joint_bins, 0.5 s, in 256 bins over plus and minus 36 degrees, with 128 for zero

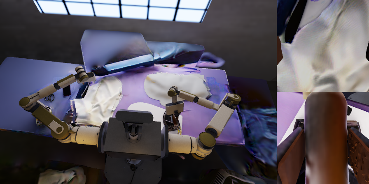R joints -17 51 -104 -79 -107 50, 268 -323 109, -55 -18 -81, -32 95 1, 39. L joints -1 28 -112 -76 86 -68, 504 444 221, 25 9 -96, 31 -95 -1, 84. Camera -168 -22 1323, 49 2 -87, 8 -100 2

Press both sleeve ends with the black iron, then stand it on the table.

127 128 127 127 129 129 0 128 128 128 128 128 128 255
